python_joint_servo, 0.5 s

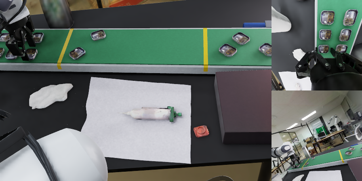R joints 43 41 -20 -99 20 137 104, 604 286 66, 0 1 -100, 100 -3 0, 61. Camera -123 -204 748, 63 14 -76, 9 -99 -11
arm.servo_j([0.750, 0.713, -0.344, -1.724, 0.354, 2.384, 1.813])
arm.gripper.move(0.061)

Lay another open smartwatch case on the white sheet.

arm.servo_j([0.709, 0.651, -0.368, -1.734, 0.324, 2.331, 1.700])
arm.gripper.move(0.066)
